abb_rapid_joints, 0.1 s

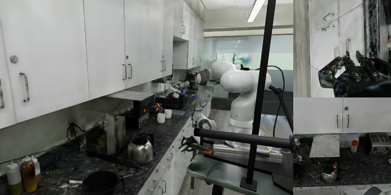R joints -48 79 -2 -93 91 128 -62, 434 -281 -54, 64 44 -63, 68 7 73, 27. Camera -89 1089 699, 52 -83 -22, -85 -53 0
MoveAbsJ [-48.1,78.9,-1.7,-93.2,90.9,127.8,-61.6], vmax, fine, tool0;
g_MoveTo 26.7;

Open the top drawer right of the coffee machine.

MoveAbsJ [-49.1,85.6,0.0,-84.7,94.7,128.5,-65.7], vmax, fine, tool0;
g_MoveTo 26.5;
